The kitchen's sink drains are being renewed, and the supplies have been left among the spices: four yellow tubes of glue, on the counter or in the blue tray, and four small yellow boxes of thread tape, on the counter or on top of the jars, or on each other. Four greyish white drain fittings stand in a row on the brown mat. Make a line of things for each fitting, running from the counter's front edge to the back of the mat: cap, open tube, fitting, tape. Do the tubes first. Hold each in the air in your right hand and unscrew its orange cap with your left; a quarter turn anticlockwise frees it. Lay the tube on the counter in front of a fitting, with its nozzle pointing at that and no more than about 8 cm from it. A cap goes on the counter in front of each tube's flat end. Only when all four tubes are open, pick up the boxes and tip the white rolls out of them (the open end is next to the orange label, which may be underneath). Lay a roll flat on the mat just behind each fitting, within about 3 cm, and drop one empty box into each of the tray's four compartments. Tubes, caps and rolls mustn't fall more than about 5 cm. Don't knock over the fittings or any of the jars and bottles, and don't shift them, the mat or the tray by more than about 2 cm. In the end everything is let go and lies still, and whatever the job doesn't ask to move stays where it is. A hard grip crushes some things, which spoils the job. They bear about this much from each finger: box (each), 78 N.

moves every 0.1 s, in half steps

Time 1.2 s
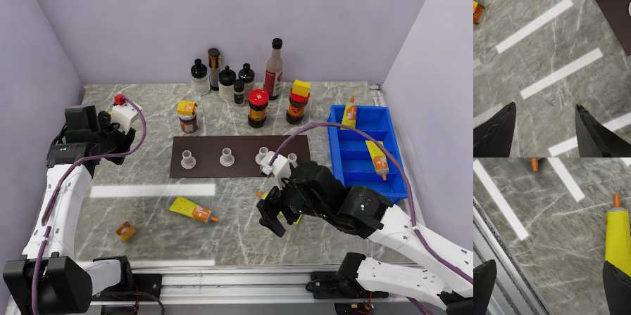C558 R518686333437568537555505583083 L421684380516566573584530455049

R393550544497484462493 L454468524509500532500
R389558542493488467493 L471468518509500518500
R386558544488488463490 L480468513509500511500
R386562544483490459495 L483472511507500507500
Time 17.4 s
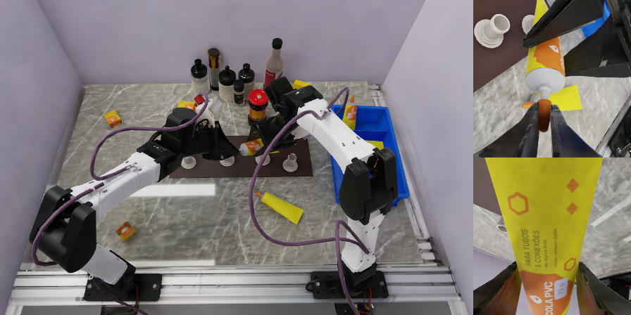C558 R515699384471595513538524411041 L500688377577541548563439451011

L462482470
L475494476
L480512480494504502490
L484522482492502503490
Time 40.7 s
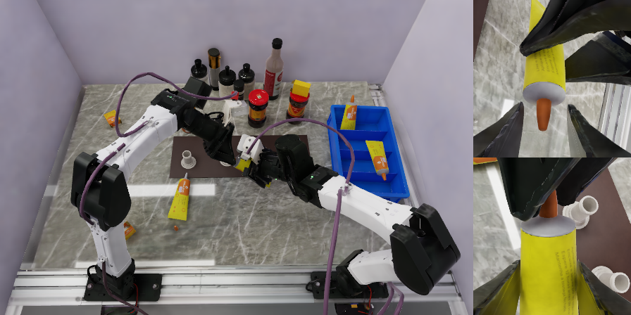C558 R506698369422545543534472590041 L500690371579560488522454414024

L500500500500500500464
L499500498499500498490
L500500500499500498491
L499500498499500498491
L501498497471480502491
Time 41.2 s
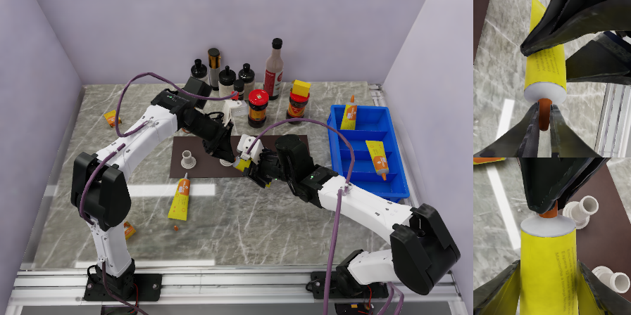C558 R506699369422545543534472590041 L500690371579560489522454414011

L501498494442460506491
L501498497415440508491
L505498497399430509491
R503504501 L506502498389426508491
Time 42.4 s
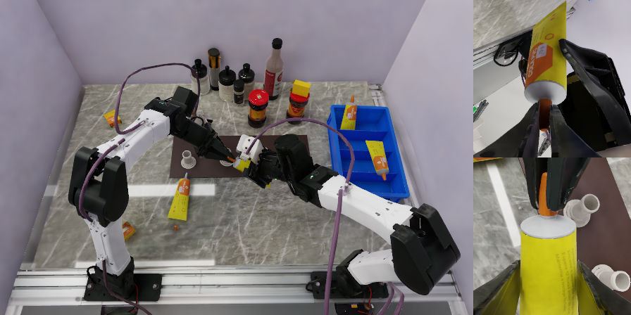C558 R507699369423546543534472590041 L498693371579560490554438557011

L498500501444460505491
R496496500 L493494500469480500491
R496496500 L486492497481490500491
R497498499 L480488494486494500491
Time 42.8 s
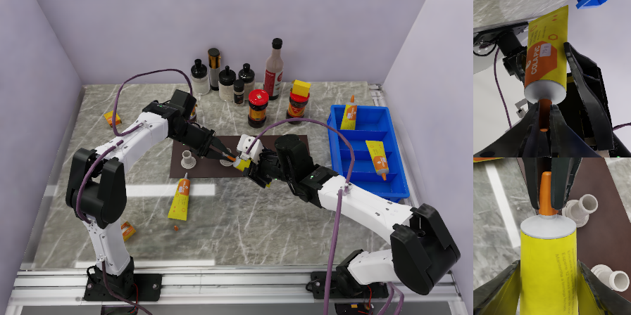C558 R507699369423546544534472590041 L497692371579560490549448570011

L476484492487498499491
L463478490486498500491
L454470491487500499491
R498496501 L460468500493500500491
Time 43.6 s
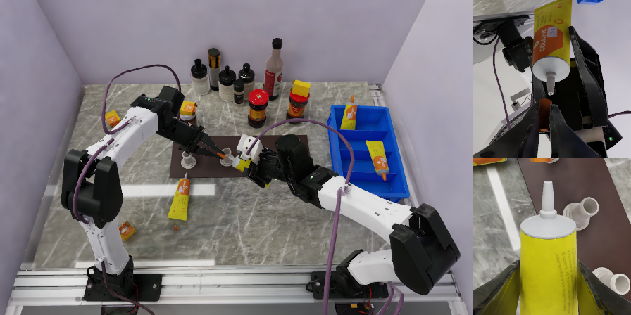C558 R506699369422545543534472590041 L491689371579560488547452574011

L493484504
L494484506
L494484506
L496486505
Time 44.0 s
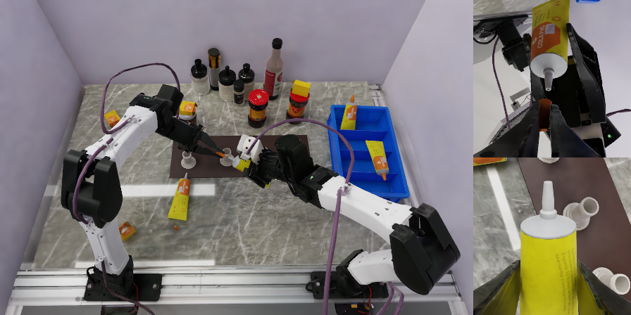C558 R506699369422545543534472590041 L490688371579560489547451574011

L497492502
L499496498
hold
hold
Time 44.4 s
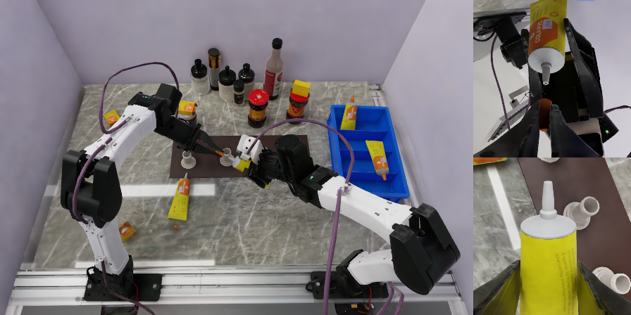C558 R506699369422545543534472590041 L490687371580559489547451574011

hold
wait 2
R498496501
R498496501
R515522512489530502490 L492536498522516517491
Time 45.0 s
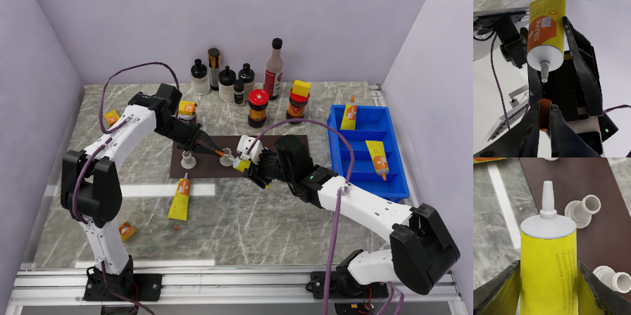C558 R507699369422546543534473590041 L490687371580559488547451573011

R529548524475560502490 L482572497544530536491
R543580520460584500490 L475594497562544553491
R550610508447596498490 L471610499568550566491
R558624494439600493490 L472598497570556574491
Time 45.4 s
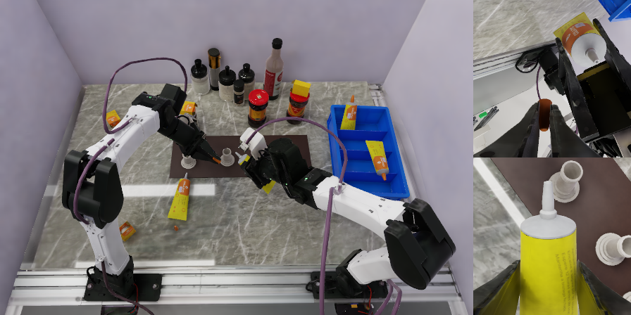C558 R510704372437551558559484579041 L487694371569572492563444554011

R569626485435604491490 L467586500572558577491
R573610477435604487490 L462558503573558579491
R571584477438606487490 L455532504575556581491
R561552480443602489490 L469506503559542560491
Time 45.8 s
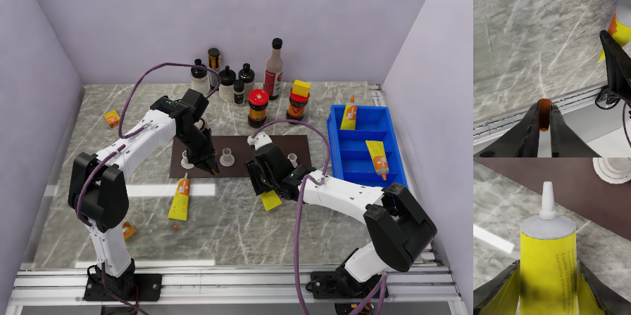C558 R519721371473575560591501541041 L485703368539592504591461509011

R560538479445600487490 L482486502543528539491
R542540488460574490490 L489488505528514522491
R528542499475552494490 L490496506517506515491
R520552502489530493490 L492504505511502514491
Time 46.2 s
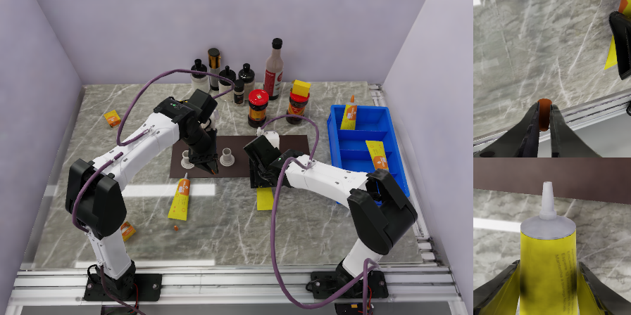C558 R521724371492585552600504509041 L485700367533594512594468496011

R513552506494518494490 L492504505509502511491
R513554501496512493490 L493504504508500509491
R515558498497508492490 L493504504508500509491
R518548495497506492490 L496504505508500509491
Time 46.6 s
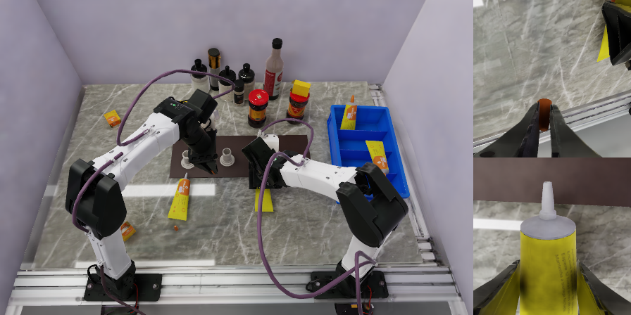C558 R521729372494586550600504504041 L485700367532594512595468495011

R521540492496504490490 L496504505508500509491
R521532489496504490490 L496504505507500507491
R520526490497504492490 L496502505505500504491
R521526489497504492490 L496502505
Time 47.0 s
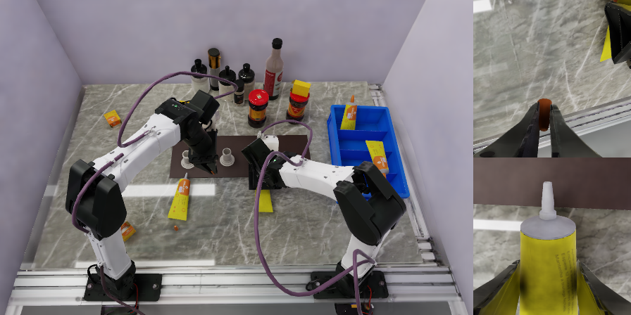C558 R521731373494586550600504504041 L484700367529595514596472494011

R521526489496504490490
R520524487496504490490
R514516491497502492490
R508510495
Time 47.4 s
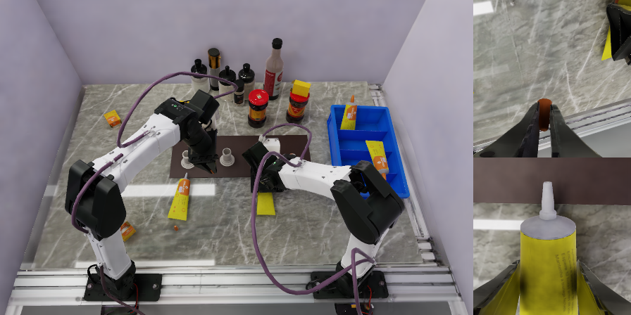C558 R523734372498587549600501502041 L484700368529595515596472494011

R503502498
L499504498
L501504497
L500504496
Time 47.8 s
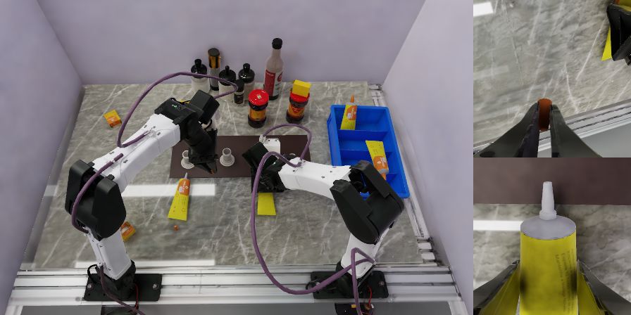C558 R524734372499587550600500502041 L484700368529595516596472494011

hold
hold
hold
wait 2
R499500498498500501528
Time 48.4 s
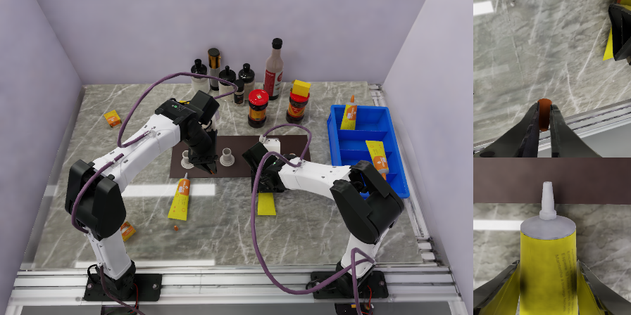C558 R524734371499587549600500502041 L484701368528595515596472494011

R499500498498500501528
R499500498498500501527
hold
hold
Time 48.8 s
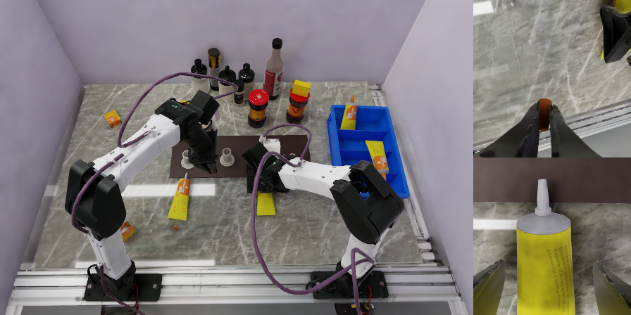C558 R524734371499587549600500502068 L484701368528595515596472494011

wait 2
R501490497
R503482493497500499500
R505466492
R504448495497500499500
R507426500499498503500
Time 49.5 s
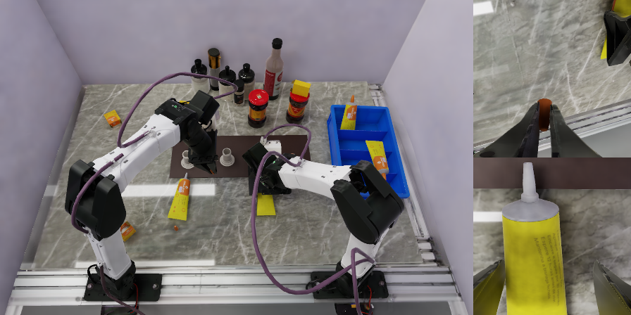C558 R526733369503589545600496502068 L484701368529595515596472494011

R510410505499498506500
R545404507493494507500 L515524486500498504491
R574406508486488504500 L531550474500496507491
R608412510481486503500 L551578446495496515491
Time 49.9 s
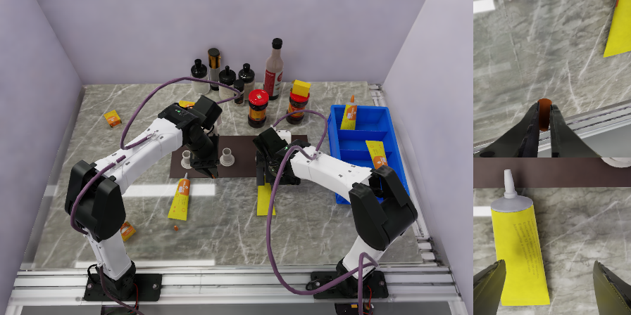C558 R533722371502591541600498500068 L486705364527595513596474493011

R623416508478484502500 L569590433493494519491
R629420506476482503496 L583588426489494524491
R634424506476482503500 L592592425483492530491
R635428505476480503495 L600584430479494537491
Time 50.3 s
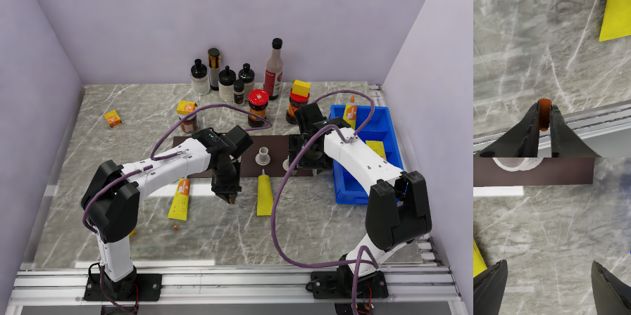C558 R556713375501595530600499499065 L499716350517598506598483490011

R637432503476482503500 L607562437478494540491
R638442505476482503500 L606536459487496532491
R640454504471482502500 L594528469491498527491
R640466501469482503500 L563542484496496519491
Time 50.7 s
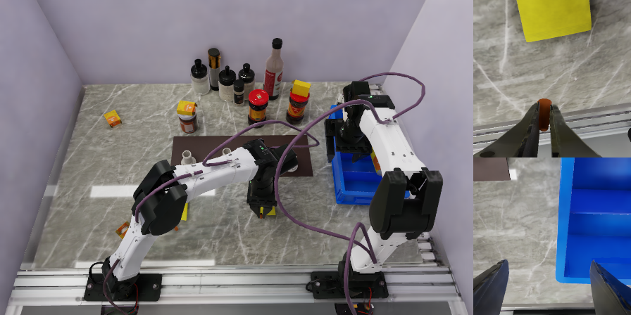C558 R580703379502598521600499497063 L520722343509600500599491487011

R640466501467484504500 L547558496500496514491
R641470499467484504495 L520566502500496512491
R639470500467486507495 L512562504502496511491
R615482506477492505500 L508558505501496509491
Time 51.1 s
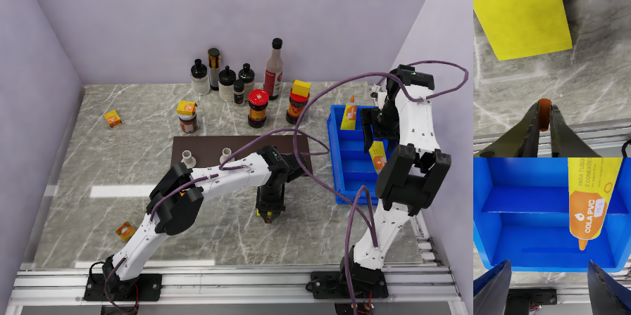C558 R605699385502600509600499497059 L524728342506600498599494487011

R590490512490496504500 L504560502501498509491
R542492499495496503500 L497554499500498512491
R514488496498494504500 L493548497500498512491
R496488498499492503500 L491540496500498512491
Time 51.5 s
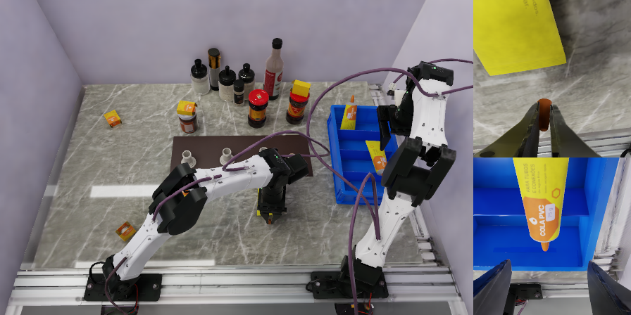C558 R614699386501600506600499495059 L525731342506600499599494487011

R494492499499492503500 L492534498500498512491
R494494499499494503500 L492532498500498512491
R496494500499494503500 L492532498499498510491
R496496500 L492528498499498510491
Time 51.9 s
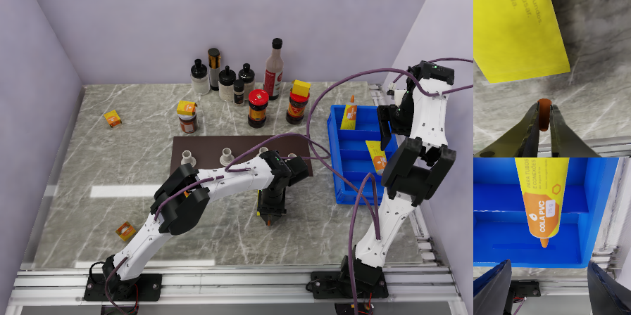C558 R614698385501600505600499497059 L524734342504600499599496487011

R496498500 L494518499500498507491
R496500500 L496506500
hold
L501496502
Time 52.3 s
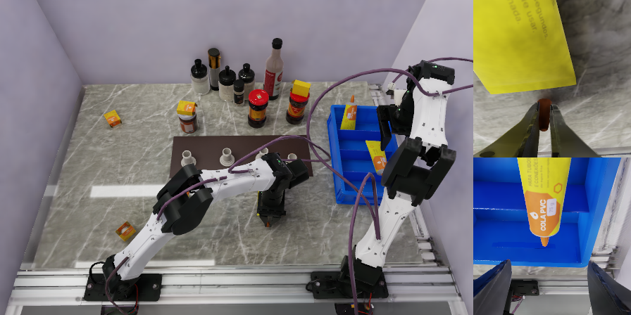C558 R614698385500600505600500498059 L524736342501600499599499487011

L500496500
L501496502
L501496502
L500496500
L500496500
L501496502
L500496500
L500496500
L500496500
hold
L501496502
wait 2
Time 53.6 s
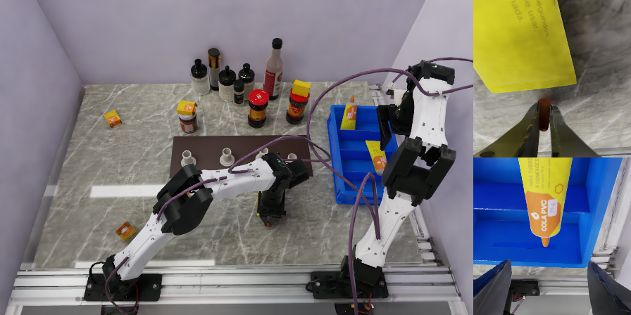C558 R614698385500600505600500498059 L524736342501600499599499488011

hold
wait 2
L502500499499500498539
L502500499499500498539
L502500499499500498533
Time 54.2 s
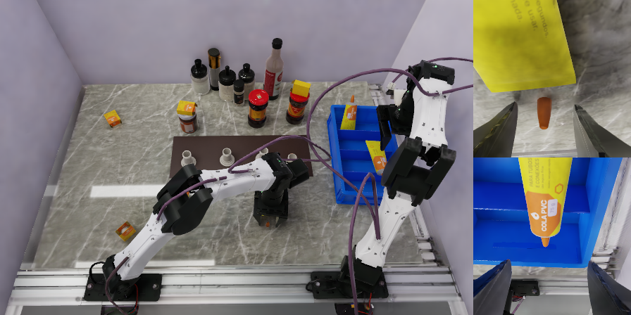C558 R614698385500600505600500498059 L524735342501600499599499488047

hold
hold
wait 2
R504526514508502497500 L498490497498500501500
R505552527514504496500 L494480494
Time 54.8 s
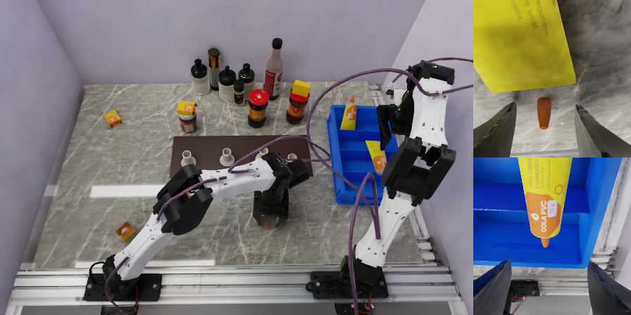C558 R614700386500600505600500498059 L524735342501600499599499488048

R503582524511506495500 L491464494497500502500
R498590520512508497500 L491450494
R496574512512506497500 L492434498498504501500
R494558506511504495500 L491426501501506497500
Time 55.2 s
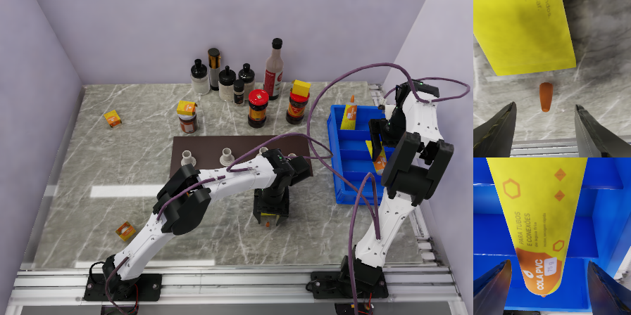C558 R614717386499600503600501496059 L524731342500600499599500487048

R491532501510502496500 L490420518512532485500
R490514495506502498500 L491416534522556472500
R491496494506502498500 L484406546532576461500
R492490491 L476404555538586455500
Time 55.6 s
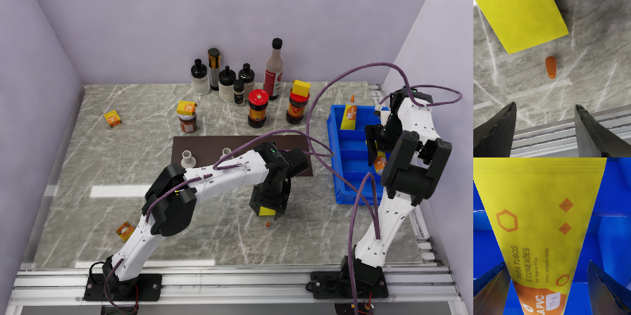C558 R613722386499600503600501497059 L522720344511599505593492465048

R491488489 L468410562539590454500
R494486490 L470418564539592454500
R493482493 L470440550530568465500
R493480493506502498500 L471458533520542476500
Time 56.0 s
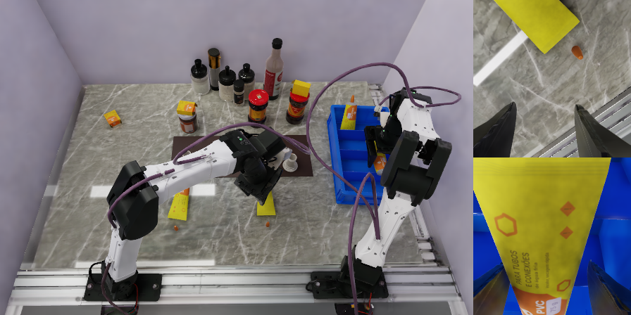C558 R613723385499600503600501497059 L514709352531594511573484434048

R493480493 L485476517512524485500
R493480493 L495490508508514490500
R494482494 L503494505505510492500
R496488498 L503494505505506492500
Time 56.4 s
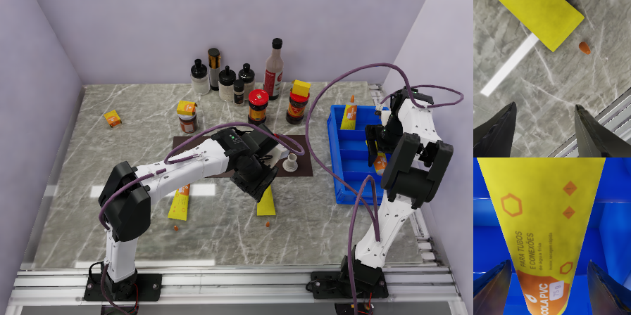C558 R612720385500600505600500496059 L513708353534593512569484429048

R496498498 L503492505505506492500
R499506498 L503492505505504492500
R499508498 L503492505503504493500
R500506500 L502490506503502493500
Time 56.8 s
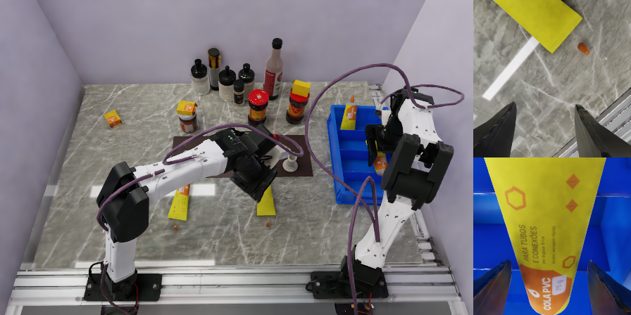C558 R612720384500600506600500496059 L513708353536593512567483428048

R500506500 L502494506
R500504500
R500504500
R500504500
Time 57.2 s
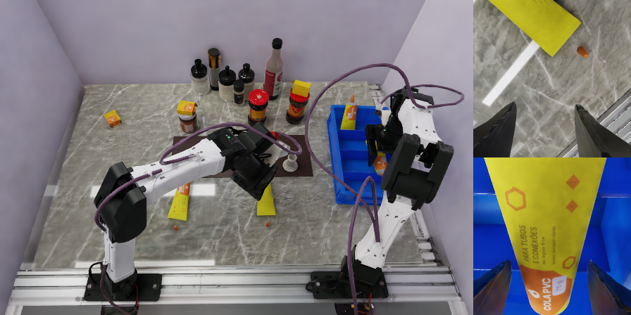C558 R612720384500600506600500496059 L513707354538592513566483427048

R500504500 L499504498
R500504500 L499504498
R500504500
hold
R500504500
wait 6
R500502500498500501460
R500502500498500501460
R500500500500500500460
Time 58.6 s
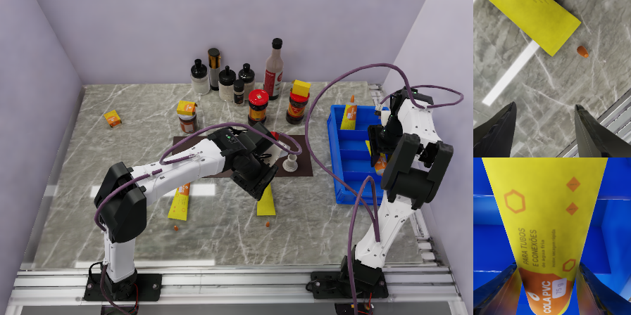C558 R612720384500600505600500496041 L513707354538592513566483427048

R500498500500500500460
R500500500500500500460
R500500500500500500460
R500486496498500501490
R498472489494500502490
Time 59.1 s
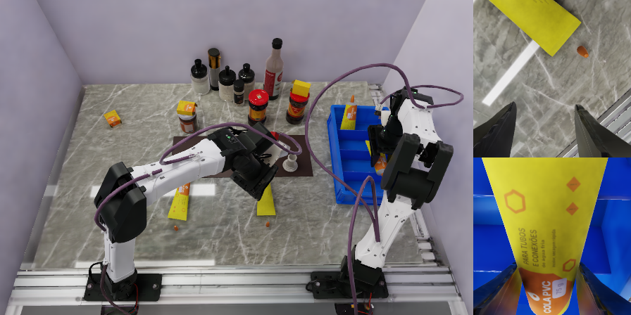C558 R612720384500600505600501496041 L513707354538592513566483427048

R497452488494500502490
R496432486494500502490
R481418486495508503490
R469414484494514506490
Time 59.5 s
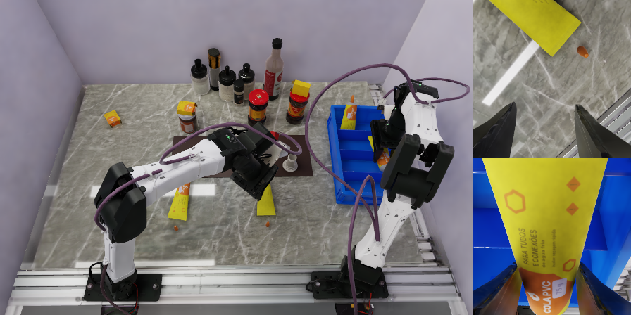C558 R611712384499600504600501494041 L513707354538592513566483427048

R428420487495532510490
R393428492495548515490
R358440493494558520490 L496498519525518498500
R341438496497564521490 L492494540552536496500
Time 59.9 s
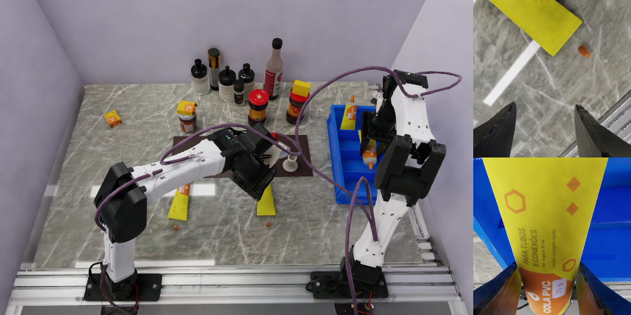C558 R596707385493600500597507477041 L512709354537592513564484425048

R336436499499568522490 L483480551575552495500
R335432500501572521490 L482450561591562490500
R333434501502572522490 L484420565600570486500
R332438500502574522490 L484408565605572486500
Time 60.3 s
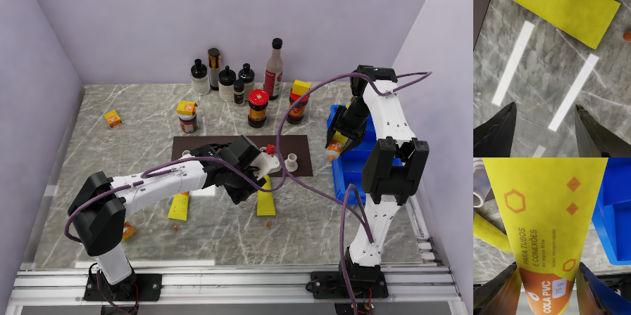C558 R570702387484599500586514451041 L505709357544585529541510409048

R331450498499572524490 L481406559604574489500
R331458502500574526490 L480402555603574492500
R332466507500574526490 L478394552602576490500
R333468513501574528490 L476384548602576490500
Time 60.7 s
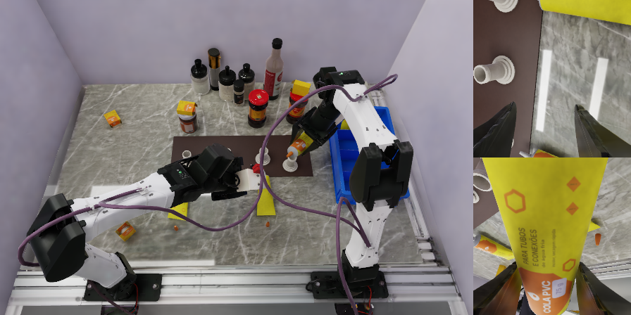C558 R543700385476597501567517428041 L498701361559569543509547412048

R333470516502574529490 L484378543597574489500
R335474519503574531490 L494376535594574488500
R375474508505552523490 L519402545575552488500
R415474499505532516490 L536430553556532488500
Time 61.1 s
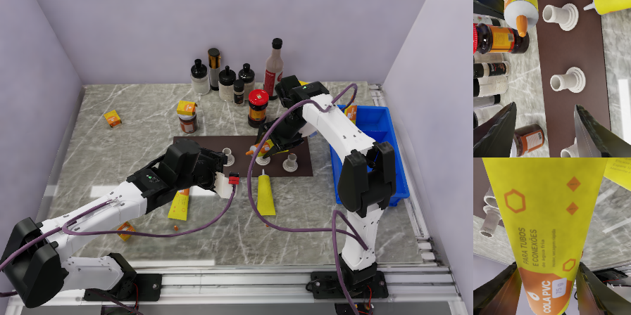C558 R519702384469595505546519413041 L494688367573550546490575435048

R458468498506516510490 L544466543535518492500
R483472496507510507490 L537492533518510495500
R495474496508506505490 L524488523513506494500
R498474497508504505490 L518478517512504493500
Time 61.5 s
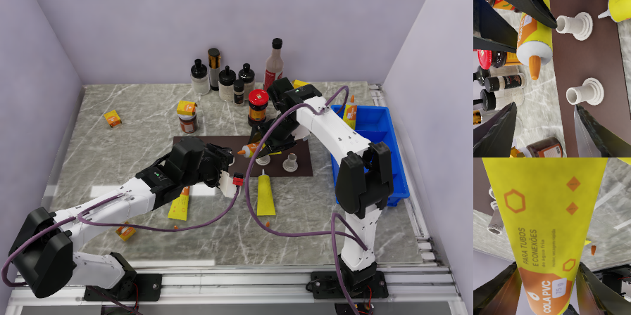C558 R515703384468595505541519411041 L497690371575548545486579440048

R499470498509502506490 L513474513512504493500
R500468500510502505490 L512476511510504494500
R502468499510502505490 L512478511510504494500
R501468497510502505490 L511478510508504495500
